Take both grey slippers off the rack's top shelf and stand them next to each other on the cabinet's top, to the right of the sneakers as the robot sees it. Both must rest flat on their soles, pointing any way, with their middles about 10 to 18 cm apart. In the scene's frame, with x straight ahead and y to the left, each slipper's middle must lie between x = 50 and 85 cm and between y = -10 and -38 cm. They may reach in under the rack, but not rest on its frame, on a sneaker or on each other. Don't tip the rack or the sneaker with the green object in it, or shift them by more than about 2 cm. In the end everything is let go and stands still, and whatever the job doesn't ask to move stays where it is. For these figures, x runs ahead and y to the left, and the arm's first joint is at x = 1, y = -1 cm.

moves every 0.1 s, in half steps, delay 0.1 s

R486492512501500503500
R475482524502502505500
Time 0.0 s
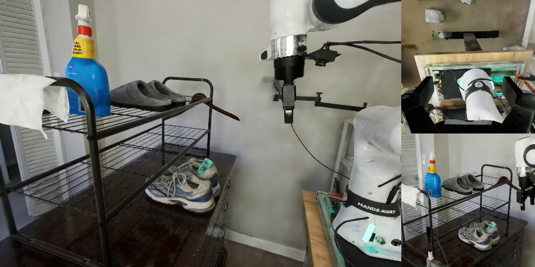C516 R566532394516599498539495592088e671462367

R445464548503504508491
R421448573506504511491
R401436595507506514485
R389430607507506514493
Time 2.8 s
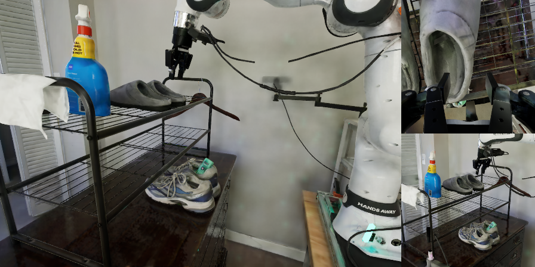C516 R476507457483598512551499586050e597456399

R500500504
hold
hold
hold
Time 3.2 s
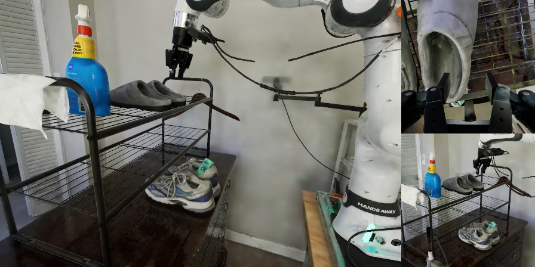C516 R476507458483598512551498586050e596457399

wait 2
R497518501
R494536504
R491560507
R485578509
R485572509
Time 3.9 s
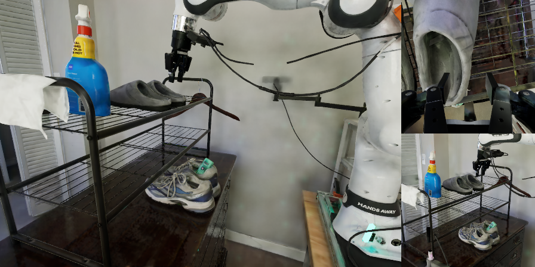C516 R476511458485598511551498586050e595457400

R490560509
R493544506504500506500
R496534505504500506500
R499522502502500505500
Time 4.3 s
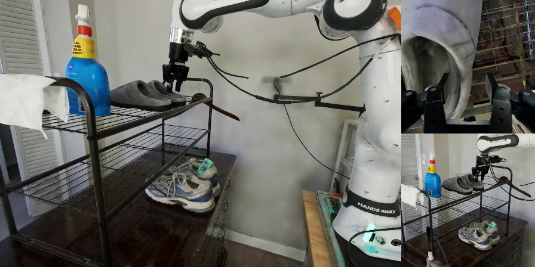C516 R474520459485598511550498586050e593458401

R500514500
R500508500502500505460
R499506502502500505460
R500506500502500505460
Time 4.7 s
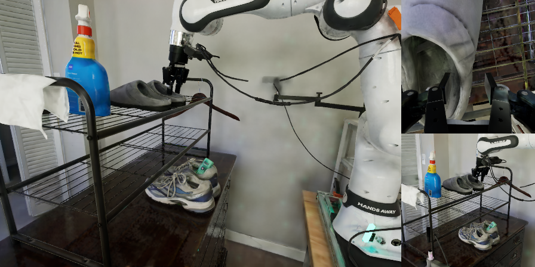C516 R474521459485598511550497586043e593458401

R500506500502500505462
R503506499502500505472
R505502498501500503481
R508502497499500502483
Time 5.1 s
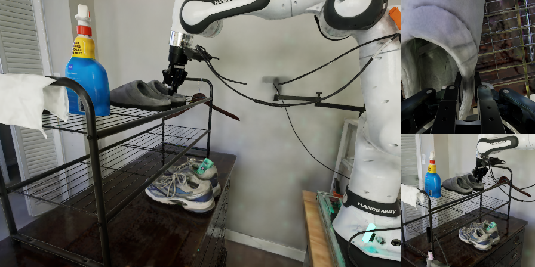C516 R473522460483598512550498586018e593458401

R506502496500500500483
R505502498500500500483
R505502498
R505502498
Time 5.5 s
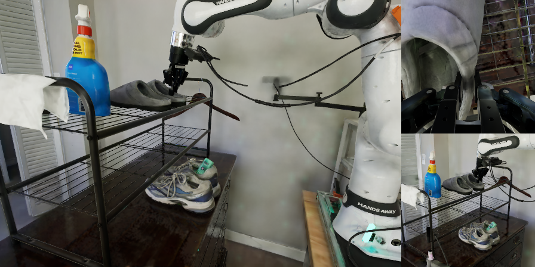C516 R473522460482597513550498586017e594457400

R503502497
R503502497
R503502497
R503502497
R503488497
R505472498
R513448490
R522424483
R529420478
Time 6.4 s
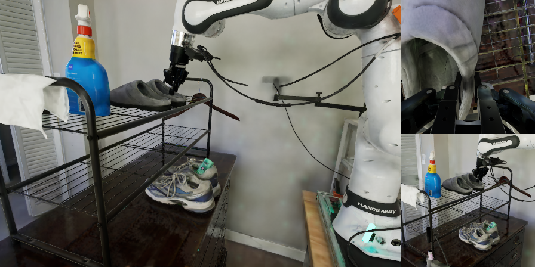C516 R474520459482598513550498586017e595457400

R526424474
R510446482
R497466488
R489482491
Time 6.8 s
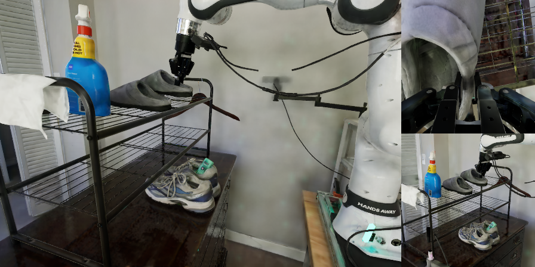C516 R479512457484598513551497586017e599455398

R485488494
R485488494
R485486494
R484484496
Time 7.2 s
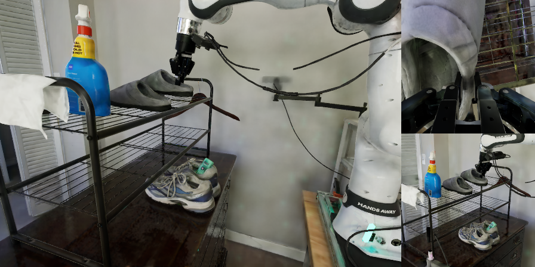C516 R480512457484598513550497586017e600455398

R486484498
R488488502
R492494503
R495500502
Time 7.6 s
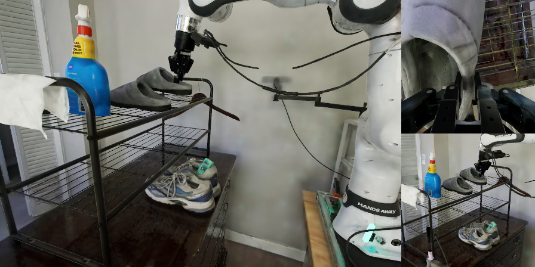C516 R478510456482598513550498587017e600455397

R497504501
R497504501
R497504501
hold
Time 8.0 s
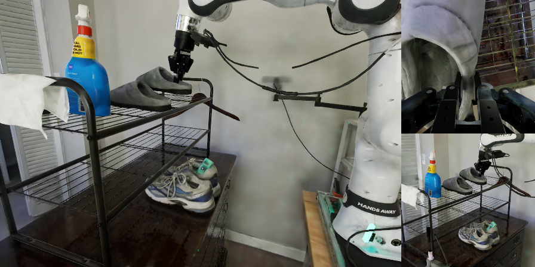C516 R478510456483598513550498587017e599455398

hold
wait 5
R519498497
R539498495498500499490
R577494492498496499490
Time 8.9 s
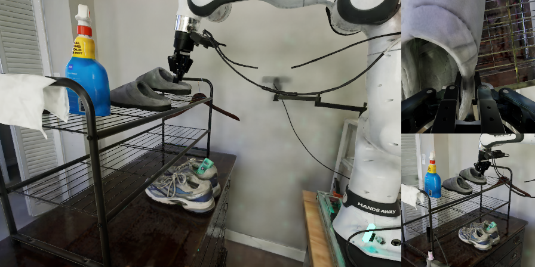C516 R478510456483598513550497587017e600455398

R617494487498494499490
R652492480498490499490
R676492475500486500490
R686494471499486502490
